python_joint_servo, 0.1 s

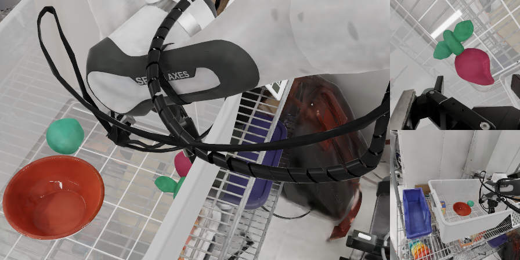R joints 2 59 -21 -70 12 112 112, 664 -174 84, -26 -6 -96, 75 -65 -16, 88. Camera 407 385 845, 25 -59 -76, -92 -39 0
arm.servo_j([0.030, 1.032, -0.373, -1.219, 0.207, 1.954, 1.958])
arm.gripper.move(0.088)

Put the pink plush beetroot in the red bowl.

arm.servo_j([0.018, 1.082, -0.371, -1.147, 0.232, 1.924, 2.033])
